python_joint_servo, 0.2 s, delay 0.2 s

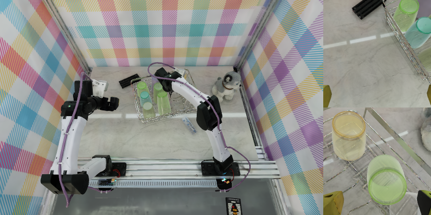R joints 37 128 119 -65 45 53, 460 -111 157, 56 -47 -69, -45 -87 23, 72. L joints -1 62 72 -59 7 8, 285 281 276, 64 -14 -75, -20 -98 1, 92. Camera -161 -1 960, 50 1 -86, 0 -100 -1
right.servo_j([0.646, 2.243, 2.071, -1.140, 0.788, 0.917])
right.gripper.move(0.072)
left.servo_j([-0.021, 1.075, 1.252, -1.028, 0.128, 0.138])
left.gripper.move(0.092)

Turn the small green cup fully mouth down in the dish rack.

right.servo_j([0.654, 2.270, 2.078, -1.175, 0.843, 0.947])
left.gripper.move(0.093)
